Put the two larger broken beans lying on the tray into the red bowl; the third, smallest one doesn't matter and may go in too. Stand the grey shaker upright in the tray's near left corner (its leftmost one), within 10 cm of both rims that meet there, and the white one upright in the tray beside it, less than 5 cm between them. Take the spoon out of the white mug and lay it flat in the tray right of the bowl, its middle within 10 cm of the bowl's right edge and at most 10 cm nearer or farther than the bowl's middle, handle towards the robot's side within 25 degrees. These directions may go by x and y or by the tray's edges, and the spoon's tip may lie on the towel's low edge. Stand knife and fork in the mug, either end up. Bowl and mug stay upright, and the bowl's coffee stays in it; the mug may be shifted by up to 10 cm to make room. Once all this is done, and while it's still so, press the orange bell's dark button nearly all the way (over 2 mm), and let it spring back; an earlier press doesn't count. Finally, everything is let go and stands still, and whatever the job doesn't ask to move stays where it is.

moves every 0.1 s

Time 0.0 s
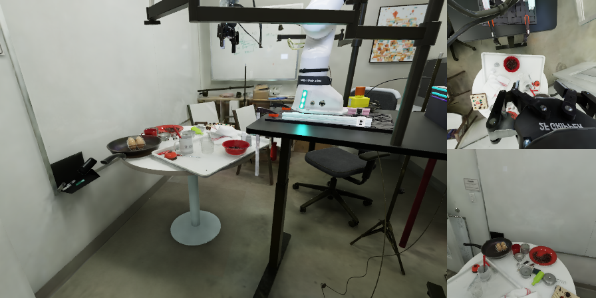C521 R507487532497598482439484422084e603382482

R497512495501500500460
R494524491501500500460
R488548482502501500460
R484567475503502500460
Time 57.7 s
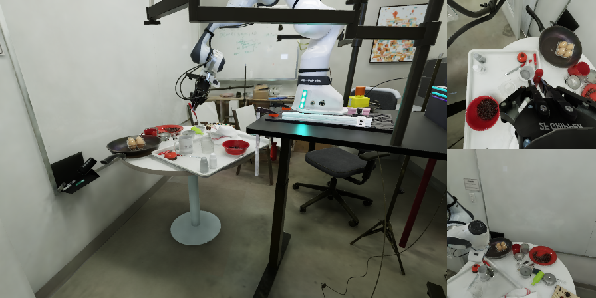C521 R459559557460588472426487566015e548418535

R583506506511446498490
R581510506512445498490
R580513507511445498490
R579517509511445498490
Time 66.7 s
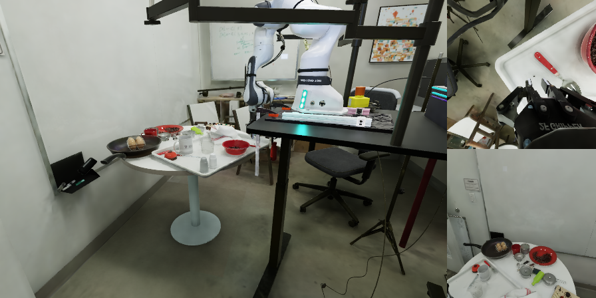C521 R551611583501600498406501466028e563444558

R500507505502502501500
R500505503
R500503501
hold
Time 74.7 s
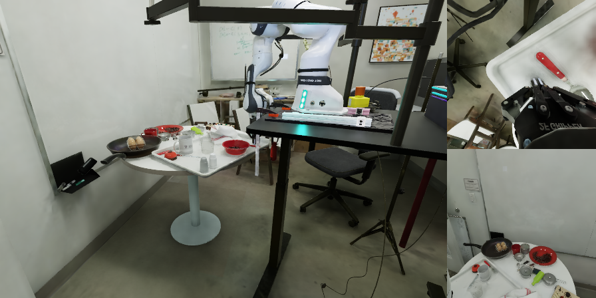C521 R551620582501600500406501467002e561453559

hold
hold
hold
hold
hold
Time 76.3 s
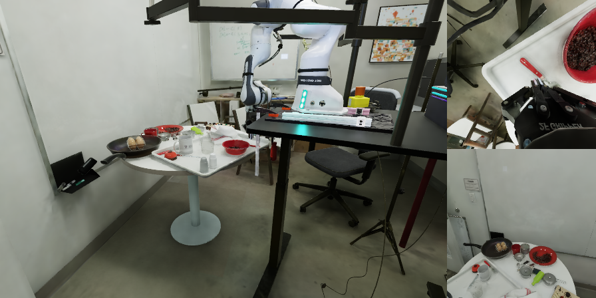C521 R542607573498600499406498466002e557441554

R449450434501505497498
R449466432501505497498
R458496442501506498498
R466520453501506498498
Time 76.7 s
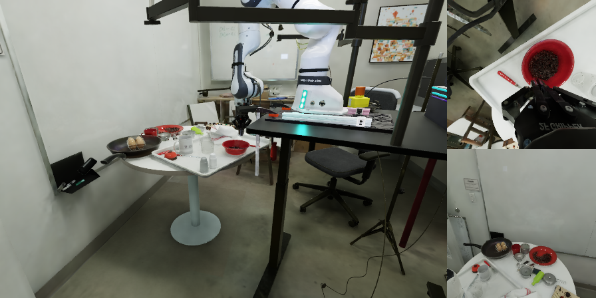C521 R525597553499600499406499467002e544431540

R480535473501506499498
R490544488502505499498
R495543500502505499498
R497540505502505499498
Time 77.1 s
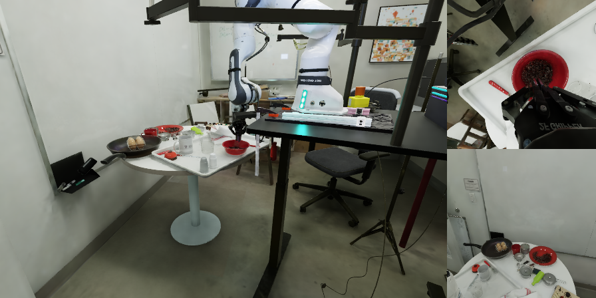C521 R522605546500600498405499468002e538437538

R496531506502505499498
R495525507502504499498
R496518507502504499498
R496514506502504499498
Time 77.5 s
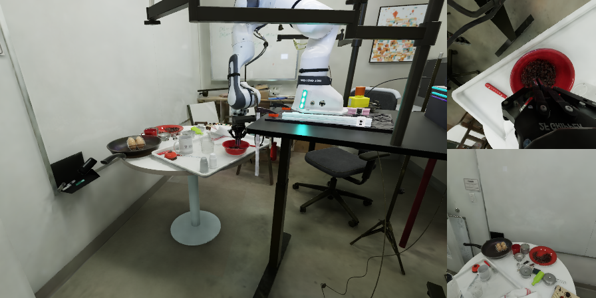C521 R522609547500600498405499469002e537442539

R497511506502504499498
R498510505502504499498
R498510505502503499498
R499510504502503499498
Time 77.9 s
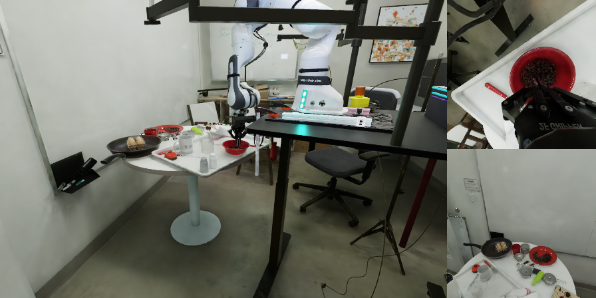C521 R521610547500600499405499470002e536443539

R498509503502503499498
R499508502
R500505502
R500502502
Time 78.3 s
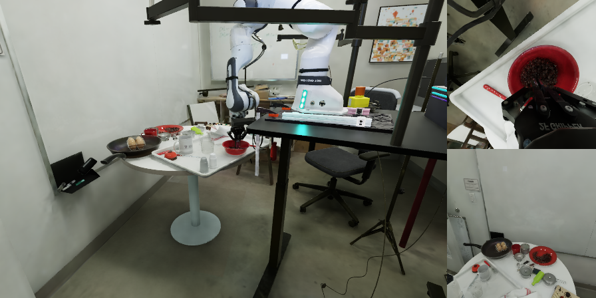C521 R521612547500600500404500472002e535445538

R501499502
R501498501
R501497501
R501497500
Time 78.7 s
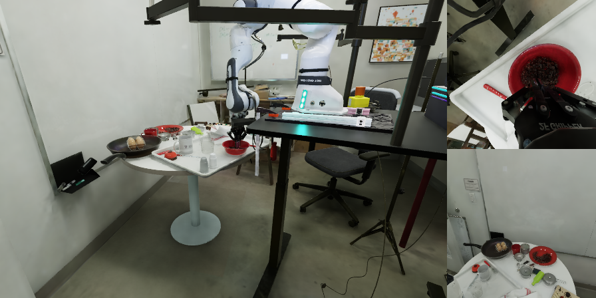C521 R521613548500600501404501472002e534446537

R500497499
R500497499
R500497499
R500497499
R500497499
R500497499
R500497499
R500497499
R501498498
R501498498
R501499498
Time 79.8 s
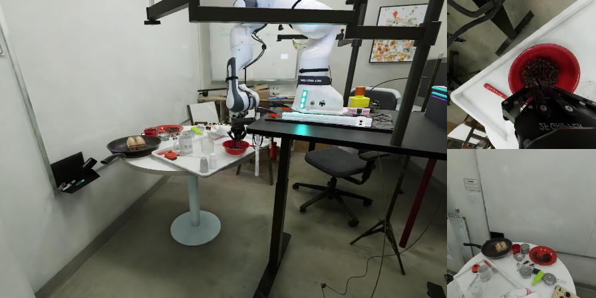C521 R521612548500600501404501472002e534445537

hold
hold
hold
hold
R499501500499500500529
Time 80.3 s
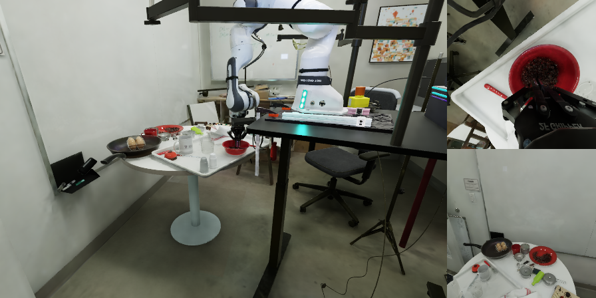C521 R521612548500600501404501472003e535445537

R500501500499500500529
R500501500499499500526
R500501500499499500517
R500501500500499500508
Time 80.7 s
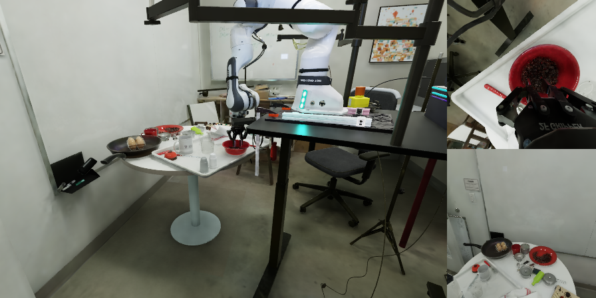C521 R521612548500600500404500473030e535445538

hold
hold
hold
hold
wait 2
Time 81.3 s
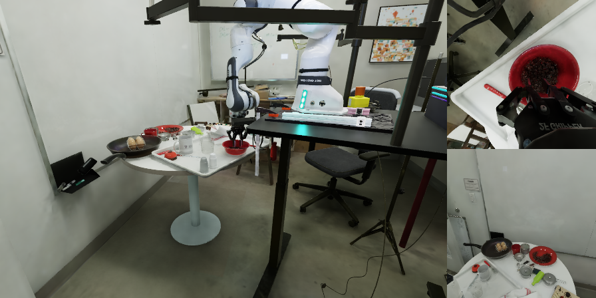C521 R521612548500600500404500472030e535444538

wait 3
R498489500
R496477501
R477465501
R460456501
R440452500
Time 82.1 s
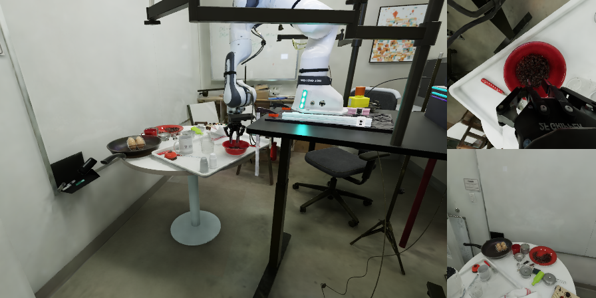C521 R514605549499600499405499470030e534438534

R427451501
R418457501501503499500
R414464502501504499500
R413477504501505499500
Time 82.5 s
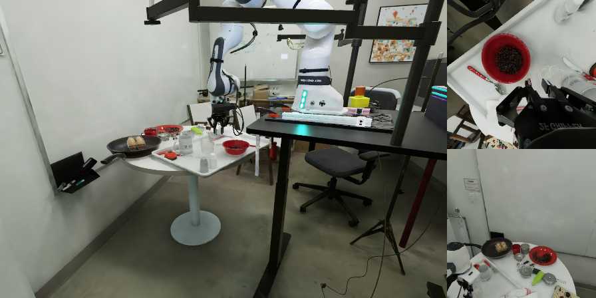C521 R490592549500600499405500468030e530429521

R413488506501505500500
R420498506501505500500
R426506507501505500500
R441513506501504500500
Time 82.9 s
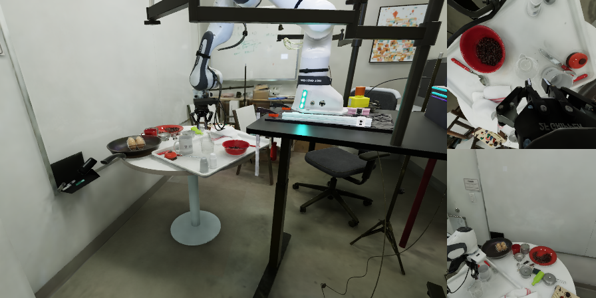C521 R468586549500600498405500469030e525431513

R451516506502504500500
R464517505502504500500
R472515503502504500500
R479512502501503500500
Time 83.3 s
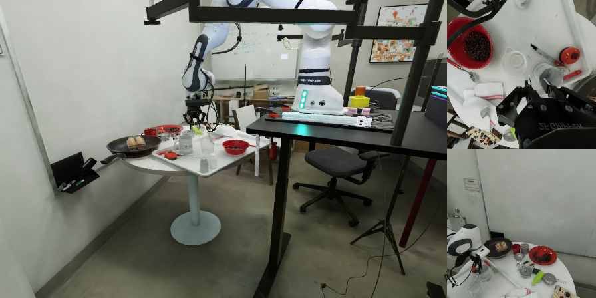C521 R459588551500600499405500469030e522436512

R483510501501503500500
R487509500501503500500
R490508500501503500500
R492508499502503500500
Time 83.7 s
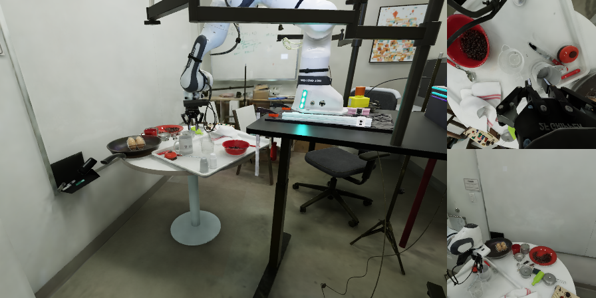C521 R456588551500600499405499469030e522438512

R494508499502503500500
R494508498502503500500
R494508498501503500500
R494507498501503500500
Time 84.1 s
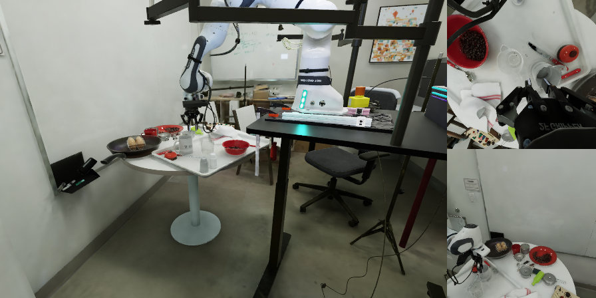C521 R456589551500600499404500470030e521439511

R496505499
R498503501
hold
hold
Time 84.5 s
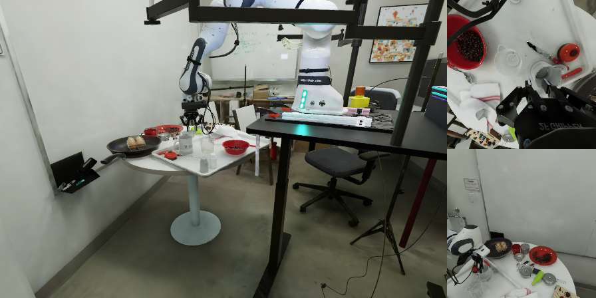C521 R455591551500600500404500472030e520441510

hold
hold
R500499498
R500499498
R500499498
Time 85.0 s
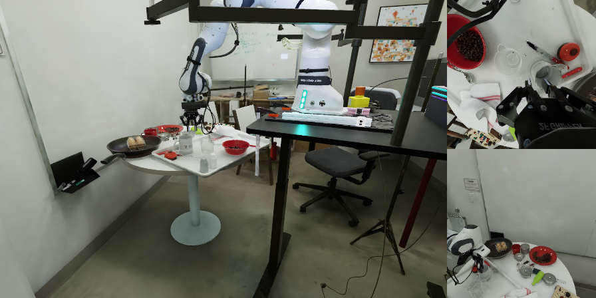C521 R455591551500600500404500472030e520441510

R500499499
R500499499
R500499499
hold
R500499499
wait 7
R500508499
R498518498
R498525499
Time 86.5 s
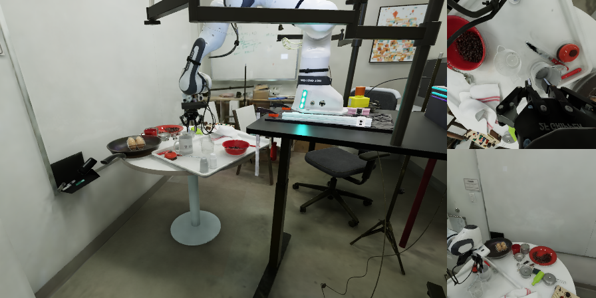C521 R455592550500600499404500472030e520442511

R498532500
R497531503
R496528504
R494522505
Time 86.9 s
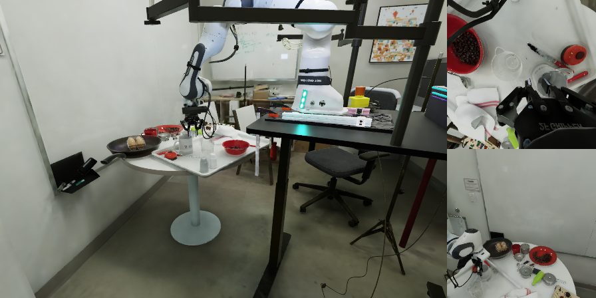C521 R456598549501600499404501472030e519446511

R494518505
R494513505
R494510504
R495509504
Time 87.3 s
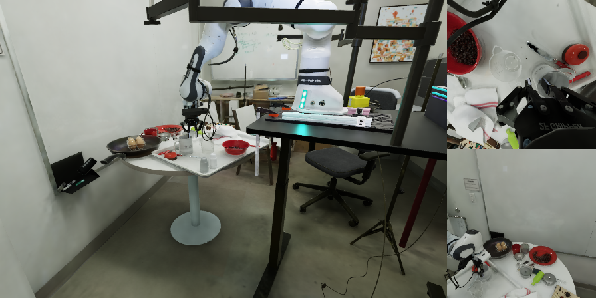C521 R455600550501600499404501472030e519448511

R495508503
R497508503
R498507502
R499504501
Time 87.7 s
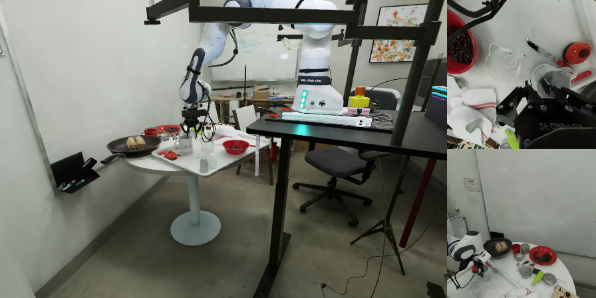C521 R455602550500600500404500472030e519450512

hold
hold
R500498500
R501498500
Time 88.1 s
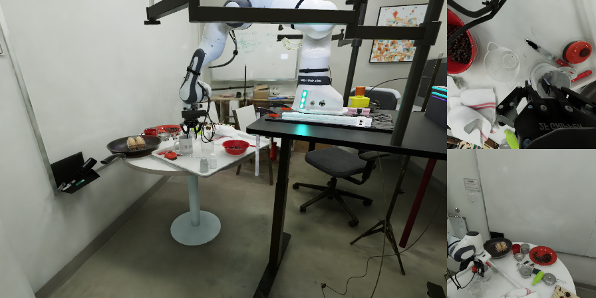C521 R454602551500600500404500472030e518451512

R501498499
R501498499
R501498499
R501498499
R501498499
R501498499
R501498499
R501498499
R501498499
R501498499
R502498499
R502498499
R502499499
R502499499
R502499499
R502499499
R502499499
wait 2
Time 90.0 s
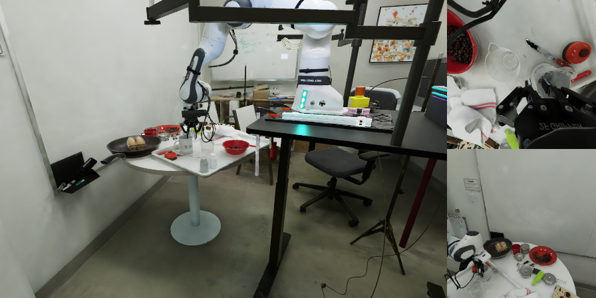C521 R454602551500600500404500472030e518450512

hold
hold
hold
R500501500500500500470
R500501500500500500470
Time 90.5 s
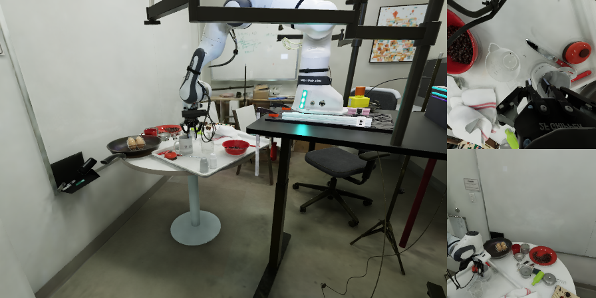C521 R454601550500600500404500472023e519450512

R500501500500500500472
R500500500500500500482
R500500501500500500491
R500501501
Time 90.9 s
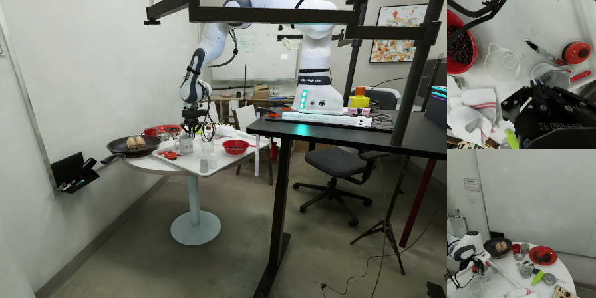C521 R454601550500600500404500472005e519450512

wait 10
R502497504
R503493508
R508493520
R512494532
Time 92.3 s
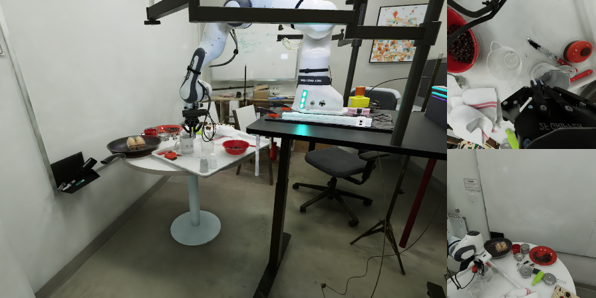C521 R456601553500600499404500472005e519450513

R515494541
R515494546
R512494542
R507494536
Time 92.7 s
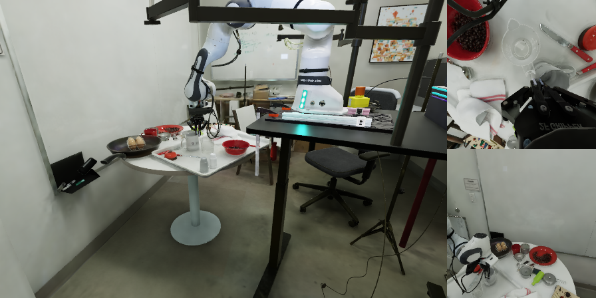C521 R462601565501600499404500473005e522450519

R501497525
R496499517
R493502510
R491504506
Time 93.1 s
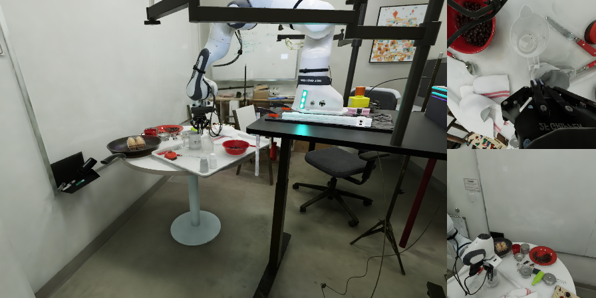C521 R464601569501600498404500473005e523450522

R490504505
R490502505
R491502504
R492502504
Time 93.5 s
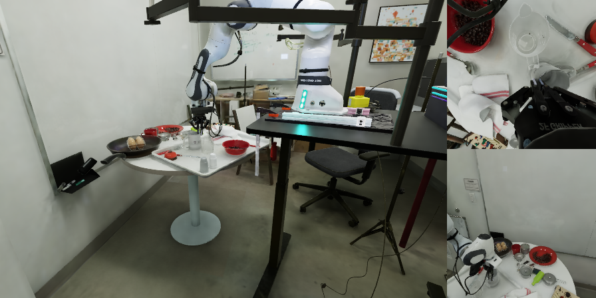C521 R464601569501600498404500473005e523451522

R492502504
R493502504
R495502503
R497502502
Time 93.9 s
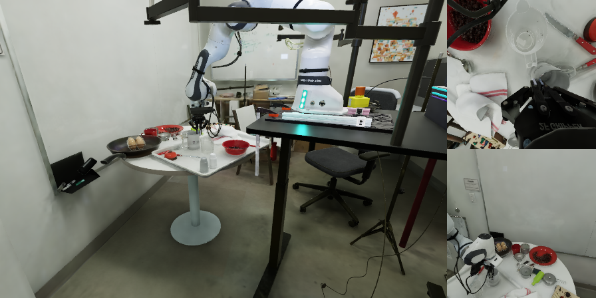C521 R462601570500600499404499472005e523452522

hold
hold
hold
hold
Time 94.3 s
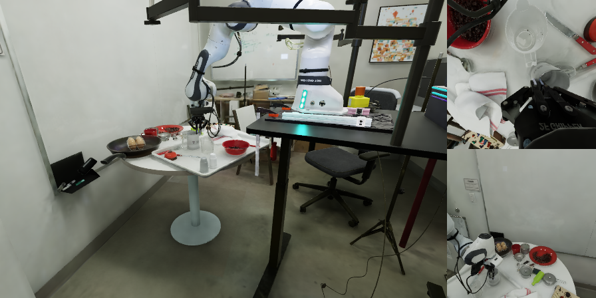C521 R462601571500600499404500471005e523452522

hold
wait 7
R501501499501500499514
R501501499501500499511
R501501499501500499510
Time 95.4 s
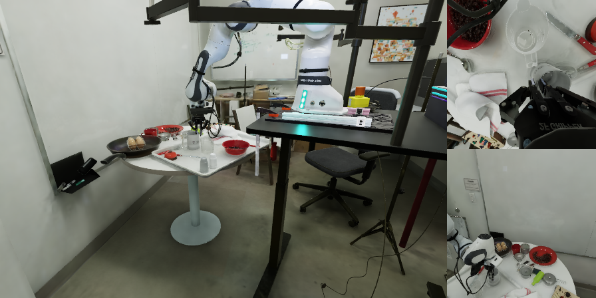C521 R462602570500600500404500472015e523452522

hold
R498495502
R498494503
R499494503
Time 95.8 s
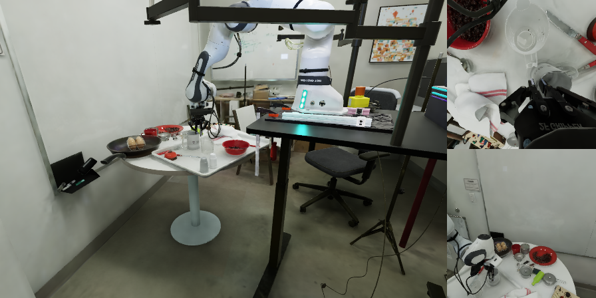C521 R462603570500600501404501471015e522453522

R500495501
R501496499
R501497498
R501497498
R502497498
R502497498
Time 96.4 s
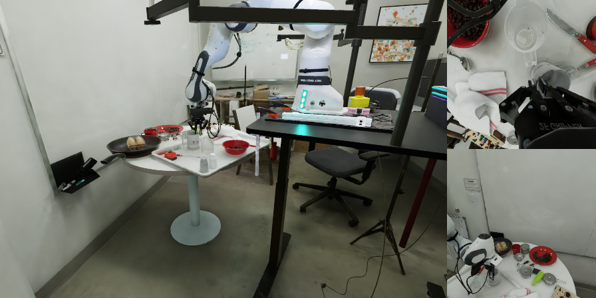C521 R461602571500600501404500471015e522452522

R502485498
R502473498
R495467494499505501500
R488465489499510502500
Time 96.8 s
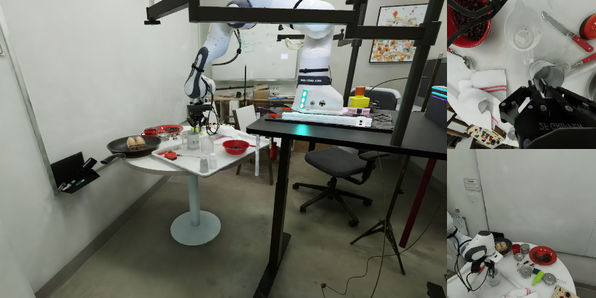C521 R460596571500600501404500473015e522449520

R467476476499522506500
R449487466499532509500
R434498459499540511500
R424504459500543512500
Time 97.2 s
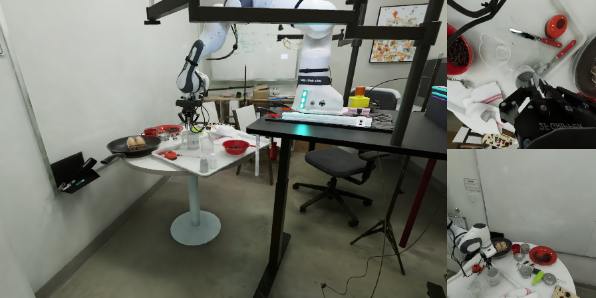C521 R446589561493600501400493505015e520447514

R425514467502544513500
R429524474502543513500
R449545487503541513500
R466561498503538513500
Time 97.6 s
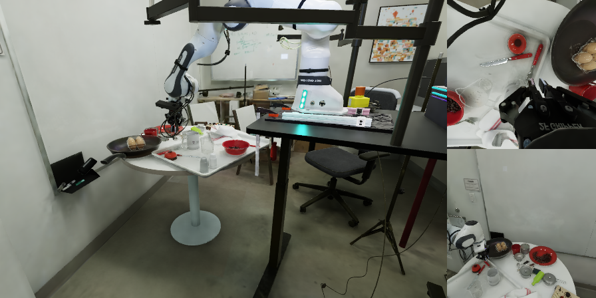C521 R428592551485599507413483546015e515456503

R480565506502530511500
R487563510502522509500
R488549511502513507500
R486536509501507506500
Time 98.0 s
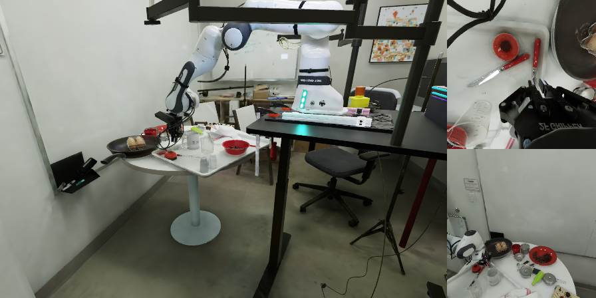C521 R427607552482598513426478563015e515471500

R486525506501503505500
R487518504500502505500
R490514503500501504500
R493512503499501504500
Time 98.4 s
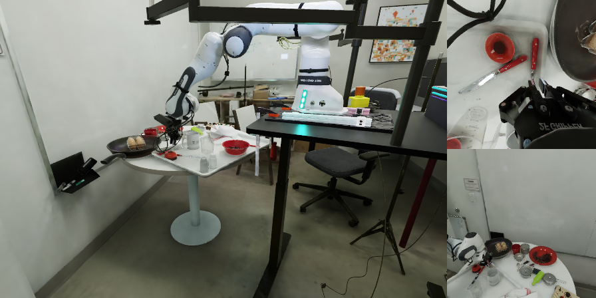C521 R424610553480597514427476564015e515477500

R495511502499501503500
R497510502499501503500
R498510502499501503500
R498510502
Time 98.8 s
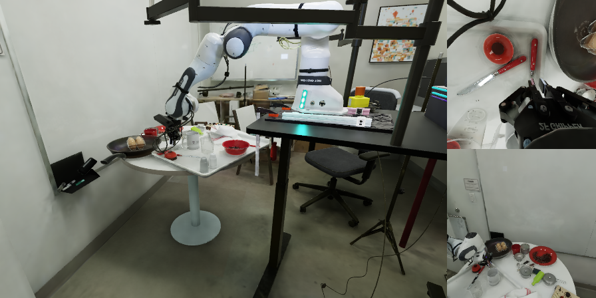C521 R424610553480597514428475565015e516478501

R498509502
R498507502
R498504501
R498501500
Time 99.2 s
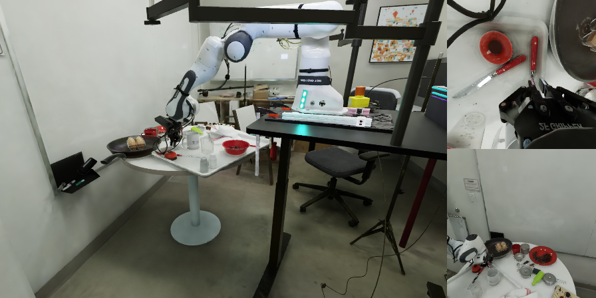C521 R424613554478597514429474565015e516481501

R498499498
R499498498
R500498498
R501499499
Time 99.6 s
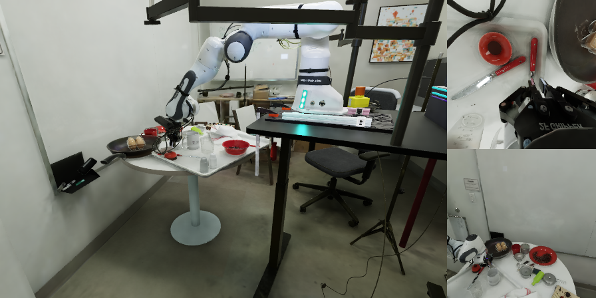C521 R423613554477596514428474564015e517481501

R501499499
R501498499
R501498499
R501498499
R501498500
R501498500
R501498500
R501498500
R502499500
R502499500
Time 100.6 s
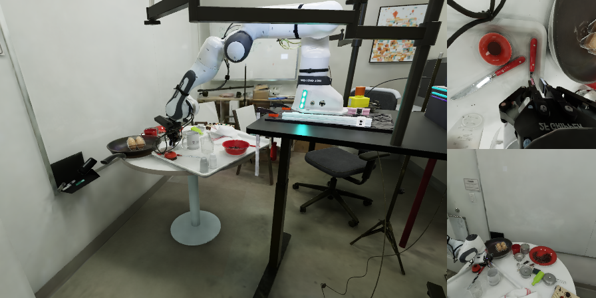C521 R423612554477596514428474565015e517481501

R503500499
R503500499
R503503499
R502506499
R502507499
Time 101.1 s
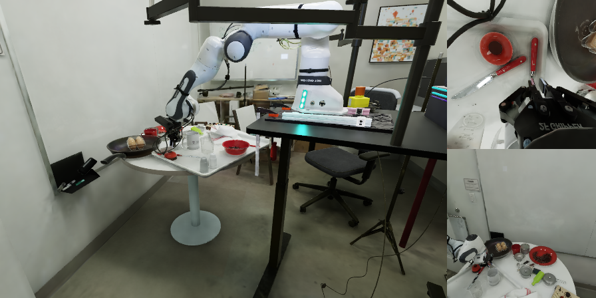C521 R423613553477596514428474565015e516481501

R501509500
R501511500
R500511501
R500514501
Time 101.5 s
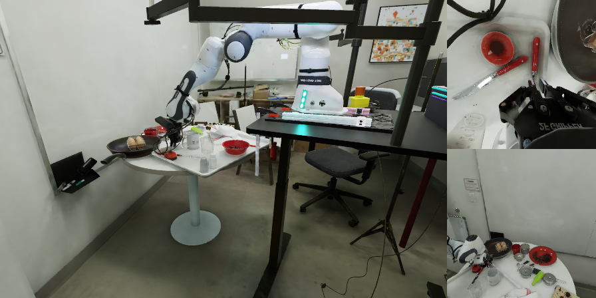C521 R424614553478597513428475565015e517481501

R499516501
R498514501
R496514501
R494513502
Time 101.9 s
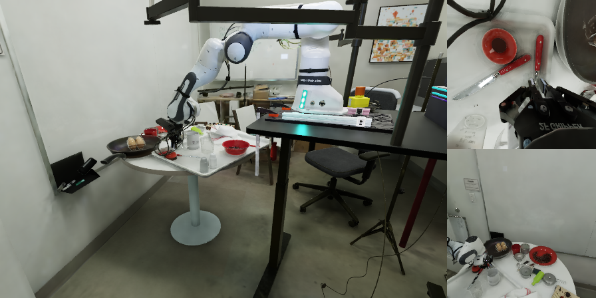C521 R425616553479597513428475565015e517482502

R494512502e507520509
R494512502e507519509
R495512503
R495511504
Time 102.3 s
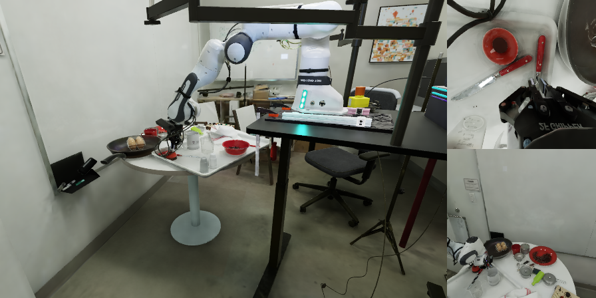C521 R425617552479597512427476564015e517483503

R495512504
R495512502
R495513502
R495513502
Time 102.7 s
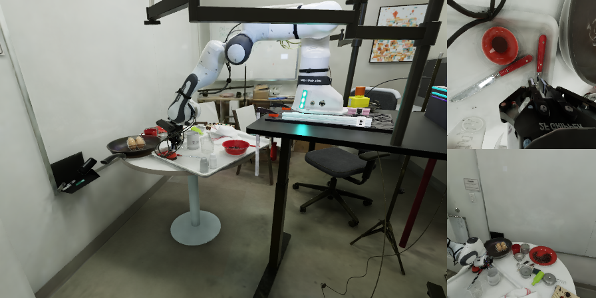C521 R425618552478597512427476564015e518485503

R495513503
R495512503
R495511504
R495510503
